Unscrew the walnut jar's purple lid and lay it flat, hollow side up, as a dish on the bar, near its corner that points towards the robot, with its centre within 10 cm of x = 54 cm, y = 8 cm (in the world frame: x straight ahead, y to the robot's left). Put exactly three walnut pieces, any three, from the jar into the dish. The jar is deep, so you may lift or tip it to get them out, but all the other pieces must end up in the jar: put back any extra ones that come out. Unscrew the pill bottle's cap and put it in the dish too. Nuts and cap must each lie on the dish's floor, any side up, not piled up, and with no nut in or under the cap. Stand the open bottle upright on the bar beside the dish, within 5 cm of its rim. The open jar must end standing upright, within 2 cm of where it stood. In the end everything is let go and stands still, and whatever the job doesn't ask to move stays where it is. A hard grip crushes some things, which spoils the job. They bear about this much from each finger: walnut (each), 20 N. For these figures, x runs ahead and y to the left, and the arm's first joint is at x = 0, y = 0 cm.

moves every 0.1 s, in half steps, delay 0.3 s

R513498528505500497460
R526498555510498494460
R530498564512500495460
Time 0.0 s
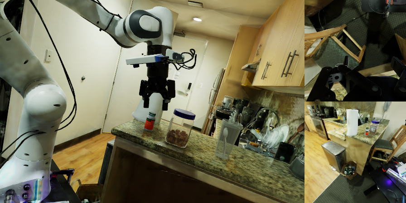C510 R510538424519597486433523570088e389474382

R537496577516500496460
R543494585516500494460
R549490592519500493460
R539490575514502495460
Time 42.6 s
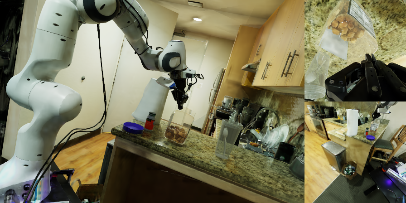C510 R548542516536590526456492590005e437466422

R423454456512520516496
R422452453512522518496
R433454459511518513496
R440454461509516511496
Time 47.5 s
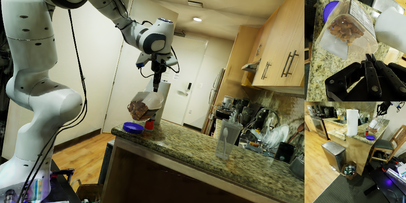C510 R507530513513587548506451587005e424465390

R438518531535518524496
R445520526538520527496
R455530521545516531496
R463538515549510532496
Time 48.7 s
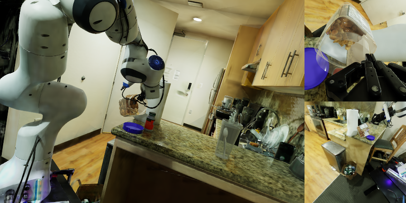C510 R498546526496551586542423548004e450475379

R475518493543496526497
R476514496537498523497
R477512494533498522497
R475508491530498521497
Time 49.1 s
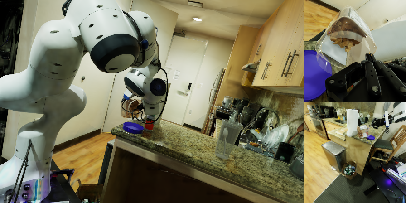C510 R500552525491535593550421535004e468490369

R476506489528498518497
R478506490526498518497
R476506489528498518497
R473502493523498515497
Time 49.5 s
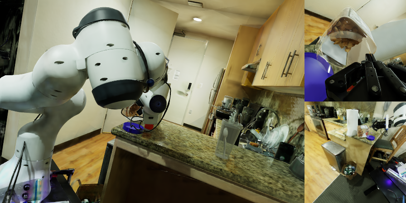C510 R501554523489523597556421525004e476505362

R470498496522496512497
R468494497518496511497
R466494497514496508497
R465494499512496508497
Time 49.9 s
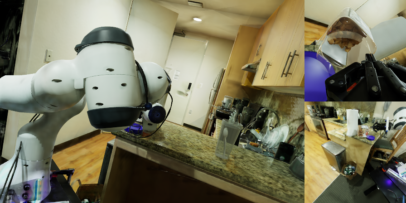C510 R503556522489515598559422519004e479513358

R465494499511494507497
R466496497509496507497
R468498497509496507497
R472498496507496504497
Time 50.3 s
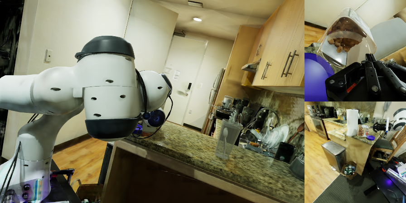C510 R503556522489513599561422517004e479517357

R482496497507498504497
R493496496
R499496496
hold
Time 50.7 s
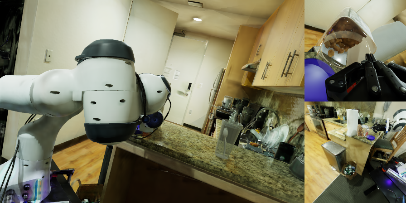C510 R499556522486510599562423516004e480519356

hold
hold
R499504502
R499504502
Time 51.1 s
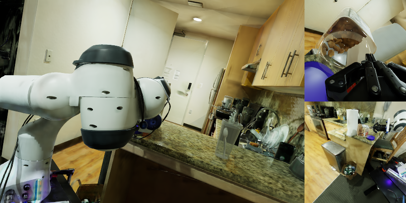C510 R499555521487507599563423514004e479521355

R499504502
R499504502
R499504502
R499504502
R500504500501502498497
R502504499505506497497
R504504495509510496497
R506502493516514496497
R506498493519514497497
R505492495523514500497
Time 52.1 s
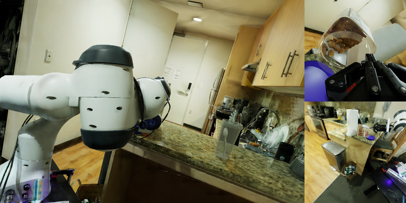C510 R499556521488508599561422514004e480525354

R503488497520512501497
R502486499518510503497e502616494
R485486546514506502497e538646552
R475488591506494502497
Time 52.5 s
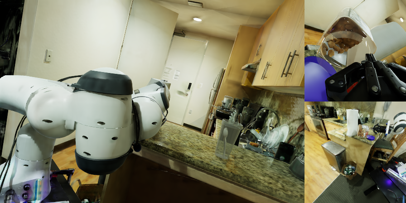C510 R499558520493503600559420506004e481537353

R480490588504494501497
R489492572503494503497e551568578
R503494540
R517492513
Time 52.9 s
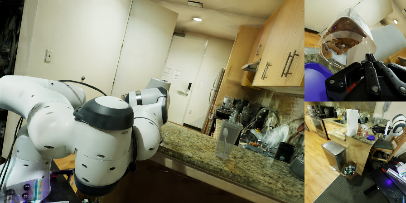C510 R495557526492498600559419504004e485549356

R521494498501506502497
R520494495501506502497
R511492497
R502488499
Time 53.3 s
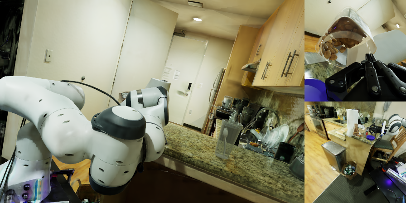C510 R494557532490498599559419505004e490553364

R495486503505500505497
R491486502505500505497
R489486503505498505497
R491488504505498504497
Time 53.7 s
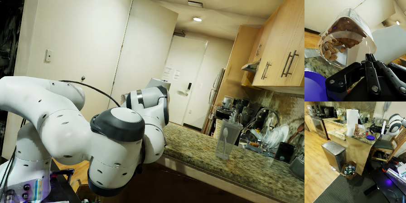C510 R497557531492500600558419504004e489554363

R493490502505500504497
R497492503505500504497
R497492503505500504497
R499492504505500505497
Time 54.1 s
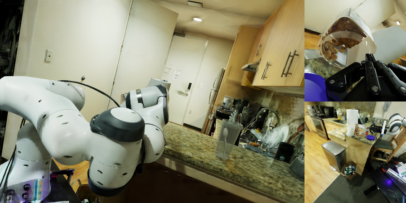C510 R496557531492500600558419505004e490554363

R499492504505500505497
R499492504505500505497
R499492504505500505497
R499492504505500505497
R499492504505500505497
R499492504505500505497
R499492504505500505497
R499492504505500505497
R499490504505500505497
R499490504505500504497
R499490504505500504497
R499490502505500504497
R499490502505500504497
R499490502505500504497
R503488490507494506497
R504488478507490506497
R511494461505484504497
R520520441495482495497e448282448
R522546434483480487497e446262456
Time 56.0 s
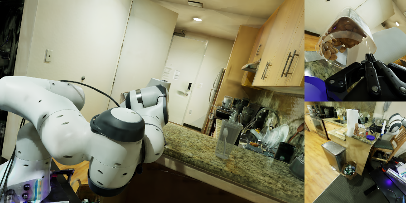C510 R494553532489493599562422501004e489553362

R516568436472480482497
R506580450464482480497
R497584464462484479497
R467582520462488479497
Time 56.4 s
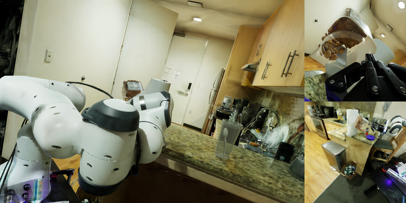C510 R498544525484476596568427493004e485546356

R443578569464492480497
R501578482466494480497
R570574380470498481497
R556568424472502480497
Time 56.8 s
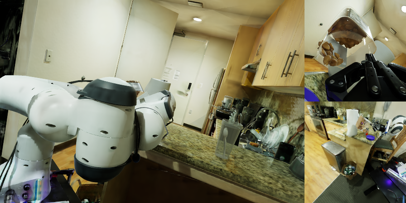C510 R495546525478479595567426499004e482537353

R504572499467504483497
R472578519463500484497
R466576518465494482497
R490570499468496481497
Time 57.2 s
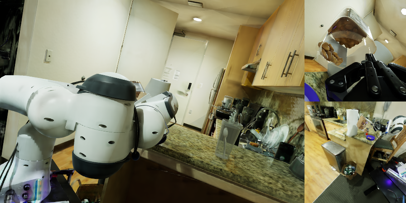C510 R502545519479478595567425497004e482536353

R515568481470502481497
R523568475470504479497
R517568478470502481497
R512568480470502481497
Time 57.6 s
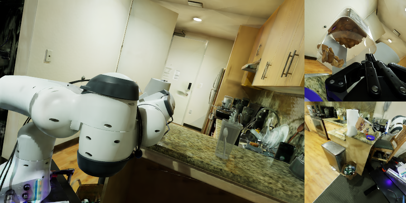C510 R495546524476479595567426501004e483535354

R509568484470500481497
R506568485470500481497
R504566487470500481497
R503564490470500481497
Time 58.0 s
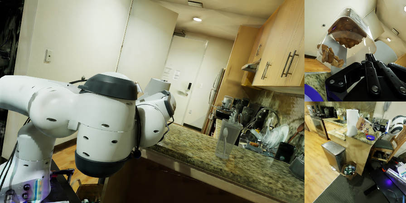C510 R497546523477479595567426500004e482535354

R500562492471500484497
R499556496475500485497
R499548496479500486497
R499540498483500487497
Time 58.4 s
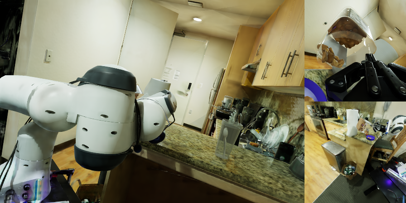C510 R498548521477483596566425502004e481531353

R499532498486500490497
R501524498490500491497
R501516498493500494497
R502508501
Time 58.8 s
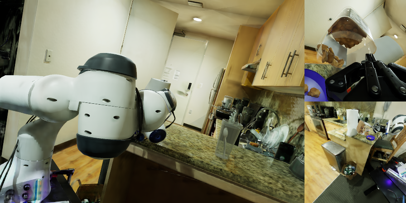C510 R498553521476490597563422508004e480524354

hold
hold
R499494502
R501494502
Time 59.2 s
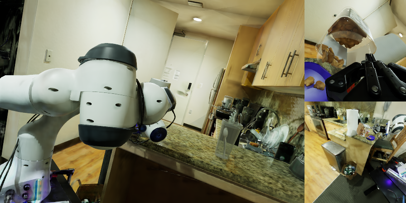C510 R498555521476495597560421511004e480521355

R501494502
R502494501
R502496501
R502496501
R502496501
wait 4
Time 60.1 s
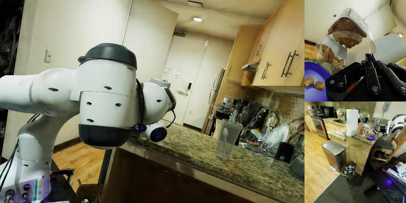C510 R497555521476494597560421510004e480521355

hold
R502504501
R502504501
R487502525
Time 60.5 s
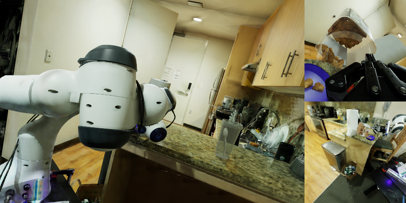C510 R497554521476493597561421510004e480522356

R472502550498500499497
R514504481
R560504402
R541502443
R494506507
R468510526491496502497
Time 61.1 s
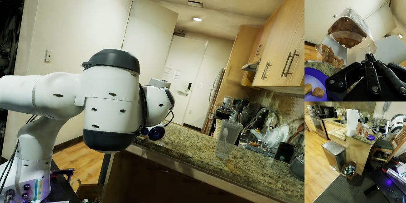C510 R497554522475492597560421509004e481522356

R464510525491492502497
R483508510494494500497
R504506495
R507506491
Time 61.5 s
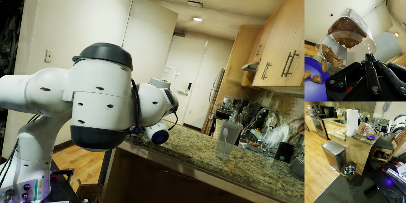C510 R499554519476492597560421509004e478521353

R504506493
R501508496
R499508496
R499506498
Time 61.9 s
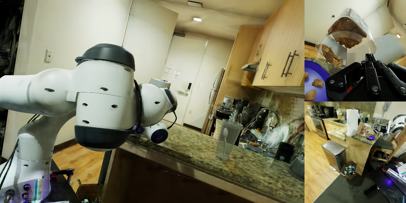C510 R499554519476492597560421508004e479521354

R499506498
R499504498
hold
R498496499
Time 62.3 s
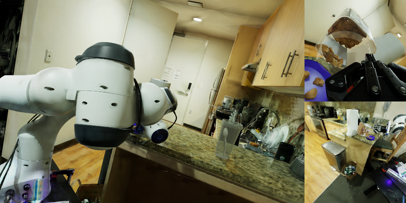C510 R499555519476494597561421510004e478520354

R498496499
R498496499
hold
hold
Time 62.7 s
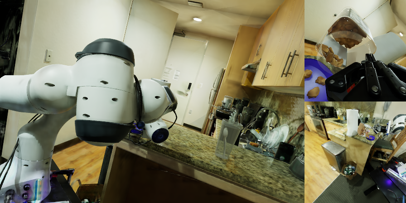C510 R499555519476495597561421511004e478519354

hold
R496488507491500493497
R491478516481500486497
R486468519466500480497
R482470522454500473497
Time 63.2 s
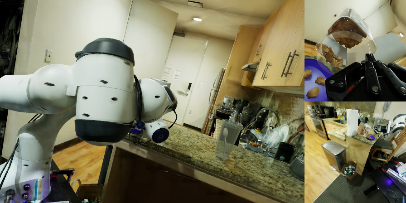C510 R499554519475495597560421511004e477517355

R477474516446500471497
R475482510440502469497
R477490502438502468497
R484496498437504466497
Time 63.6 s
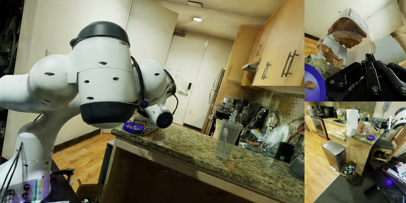C510 R497544522474508596553418521004e472505358

R489492493438504468497
R494486492440504469497
R510480488444504470497
R522470487448504471497
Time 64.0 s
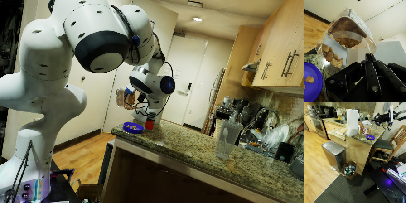C510 R492537522477537590539419543004e455483367

R538466482452500470497
R548460478457496469497
R562458469461490468497
R574456464463484467497
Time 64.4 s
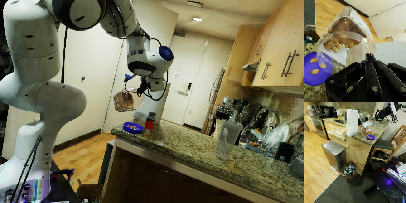C510 R490535520483561577529428563004e438472375

R583456461468482466497
R588454460470480467497
R572460472478484473497
R573460475478480473497
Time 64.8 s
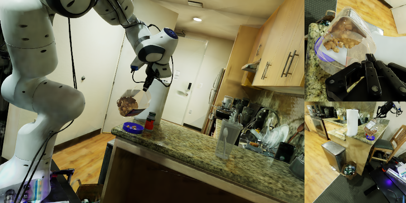C510 R498531512490580559513443581004e430468381

R578462474476476473497
R572464480480478474497
R584470490479476471497
R594478497476472468497
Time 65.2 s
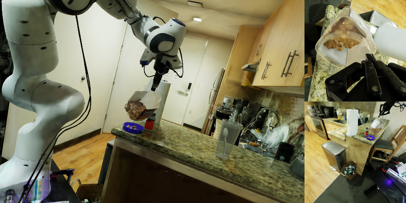C510 R508527504496589546501454589004e430466386

R603492518476466466497
R608504538477464464497
R588506549483468470497
R582512562485468471497
